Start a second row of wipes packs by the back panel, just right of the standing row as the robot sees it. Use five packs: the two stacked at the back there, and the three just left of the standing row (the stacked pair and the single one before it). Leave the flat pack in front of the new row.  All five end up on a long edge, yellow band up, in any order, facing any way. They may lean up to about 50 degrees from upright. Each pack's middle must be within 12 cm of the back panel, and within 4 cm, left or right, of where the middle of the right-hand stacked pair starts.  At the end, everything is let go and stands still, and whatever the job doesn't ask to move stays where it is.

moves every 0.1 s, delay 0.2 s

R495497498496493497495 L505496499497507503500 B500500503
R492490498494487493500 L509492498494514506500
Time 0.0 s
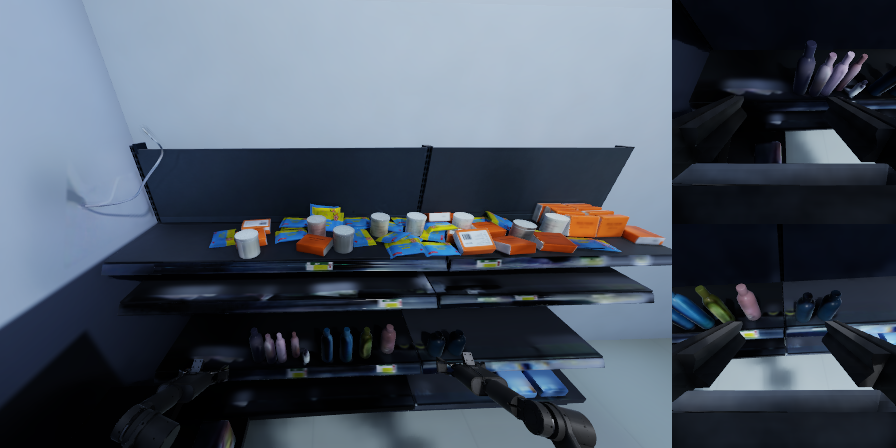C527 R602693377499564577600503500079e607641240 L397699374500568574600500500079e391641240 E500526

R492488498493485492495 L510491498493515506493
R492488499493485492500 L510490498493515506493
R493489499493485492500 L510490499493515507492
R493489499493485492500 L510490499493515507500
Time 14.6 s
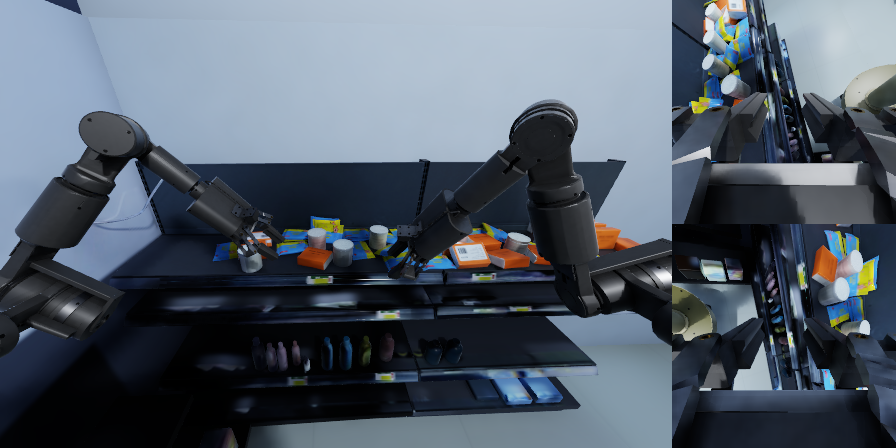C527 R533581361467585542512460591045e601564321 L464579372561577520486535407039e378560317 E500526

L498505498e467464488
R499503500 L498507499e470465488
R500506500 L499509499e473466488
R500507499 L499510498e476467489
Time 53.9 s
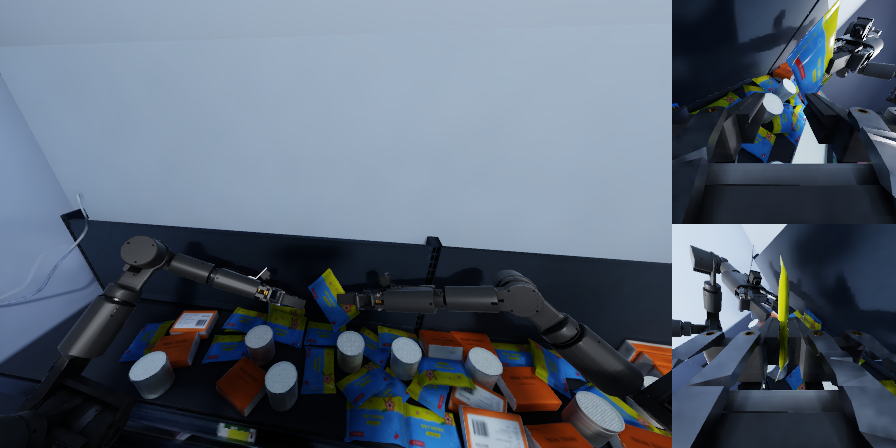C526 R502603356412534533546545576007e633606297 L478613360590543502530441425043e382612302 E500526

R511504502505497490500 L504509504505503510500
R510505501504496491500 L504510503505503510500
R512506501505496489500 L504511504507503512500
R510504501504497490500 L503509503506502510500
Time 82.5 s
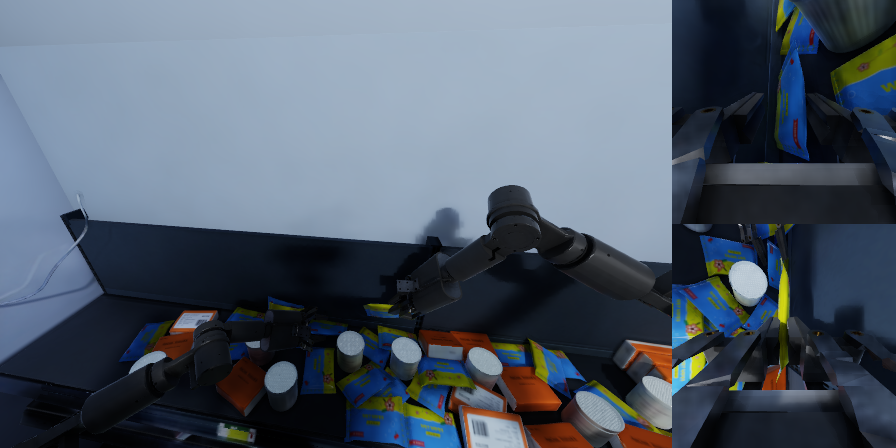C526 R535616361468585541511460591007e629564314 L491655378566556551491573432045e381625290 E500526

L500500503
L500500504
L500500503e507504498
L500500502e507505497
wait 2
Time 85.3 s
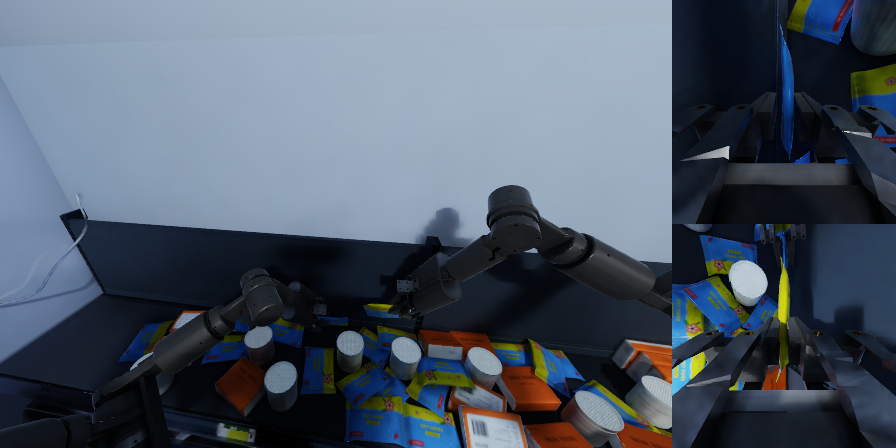C526 R535616361468585541511460591007e629564314 L491652384540581544489551415016e407612305 E500526

L500492497500500500495e496493506
L501488496500500500495
L500492497500499500495
L501492497500500500495
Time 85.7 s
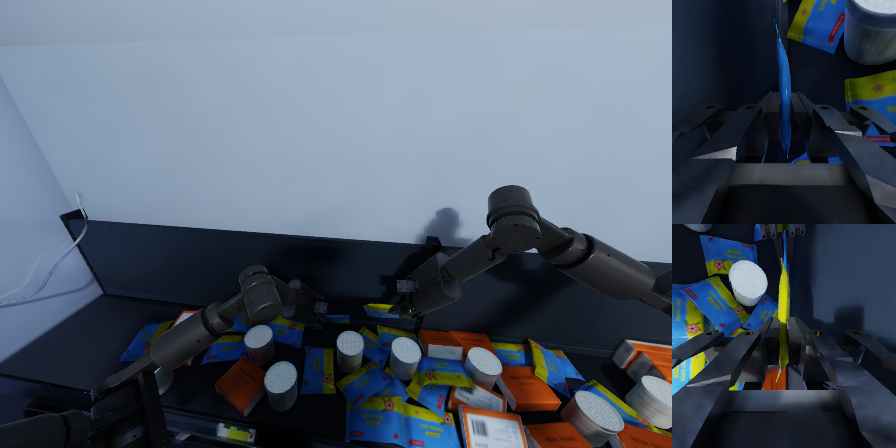C526 R535616361468585541511460591007e629564314 L492648382540581544489552415008e407610307 E500526

L501489496500500500495
L500492497500500500495
L500498499500500500506
hold
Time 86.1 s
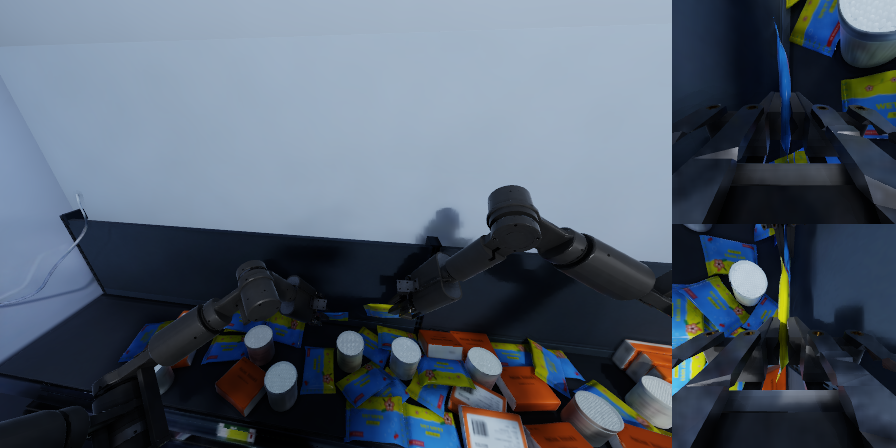C526 R535616361468585541511460591007e629564314 L492645381539581544489552415007e407609307 E500526

hold
hold
L500495499
L500489498
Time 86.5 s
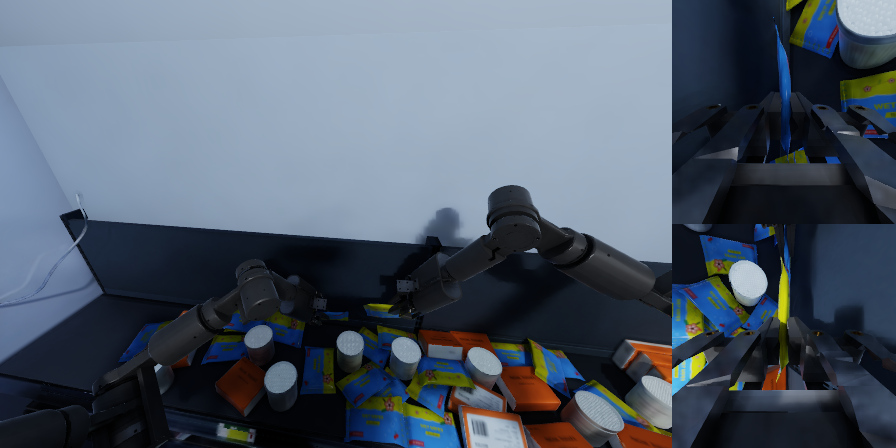C526 R535616361468585541511460591007e629564314 L492645381539581544489552415007e407609308 E500526

L500487498
L500490499
L499490498
L498489497
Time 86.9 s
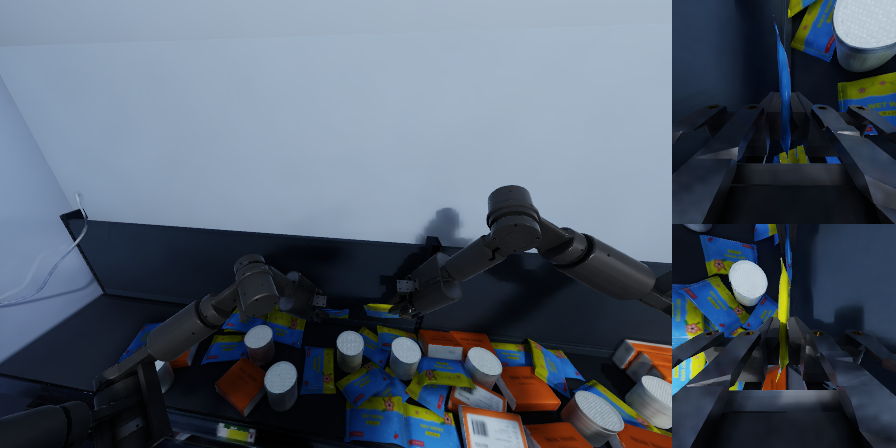C526 R535616361468585541511460591007e629564314 L491641380539581544489552415007e407607309 E500526

L498487497
L499491498e495492506
L498491498499500498500e493492506
L496488497497499497500
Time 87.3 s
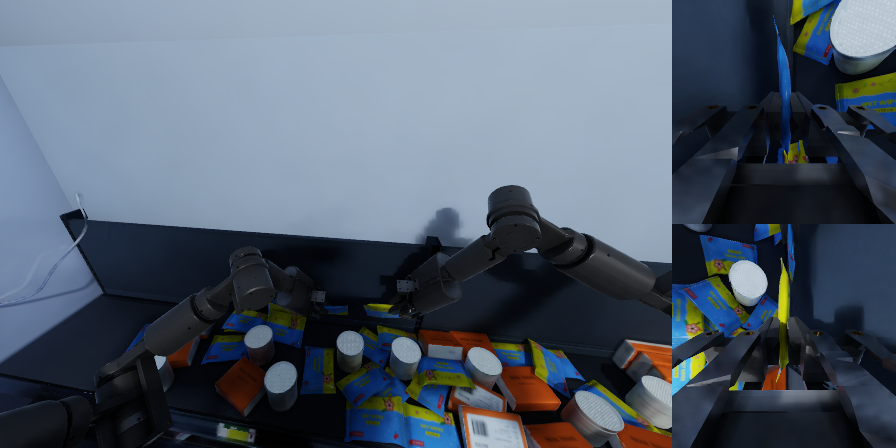C526 R535616361468585541511460591007e629563314 L492635379540581544489552415007e407604310 E500526

Re503495499 L497488497497499497500
Re503494498 L499492498
L498493497495499495500
L496490496490497490500
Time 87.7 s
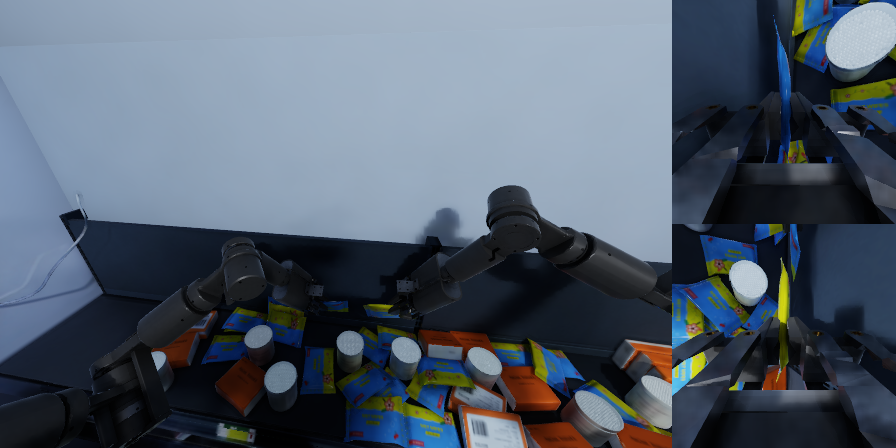C526 R535616360468585541511460591007e629563314 L491631377542581542491549414007e405602312 E500526

L498492497492498492500e488494504
L497492497492498492500e486493504
L496489496489497490500
L497492497492498492500
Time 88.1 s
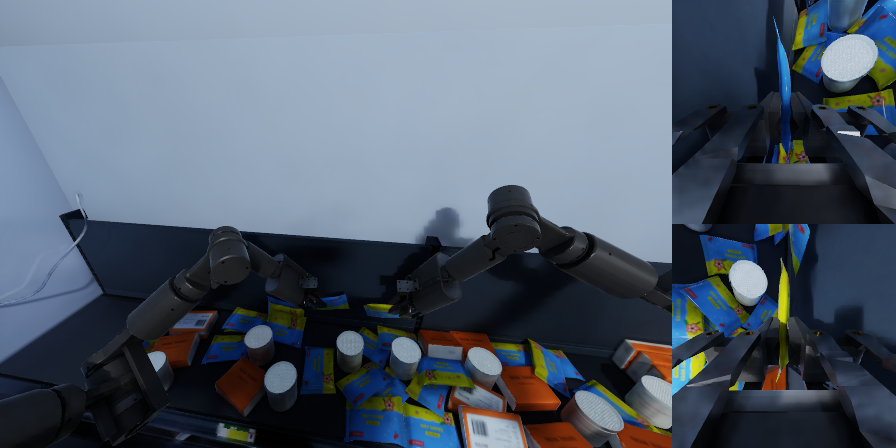C526 R535616360468585541511460591007e629562313 L490627376551579534499540408007e402601312 E500526

L496492496492498492500
L494490495490497490500
L496492497492498492500
L496493497492498492500
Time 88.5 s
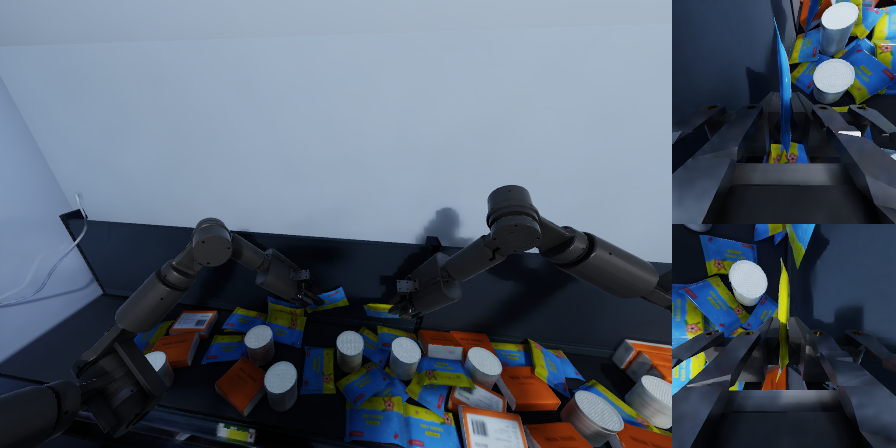C526 R535616361468585541511460591007e629562313 L488622374560576525507527404008e399601312 E500526

Re503495498 L494490495490497490500
Re503494498 L496493496492498492500
L495494497492498492500
L493491495490498489500
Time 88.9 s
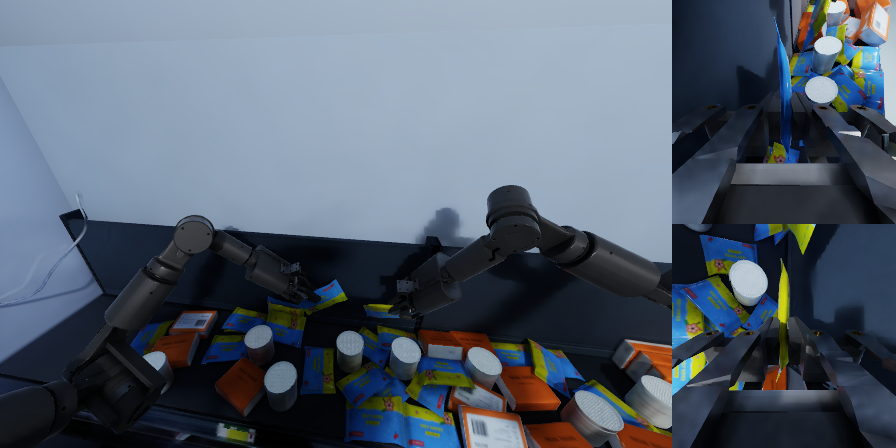C526 R535616360468585541511460591007e630561313 L486618373569570518513513402008e396602311 E500526

L495493496492498492500
R494500501 L496495497493498494500
R488499503500500501500 L495494497493498493500
R486499503 L494493496492498492500e490504496
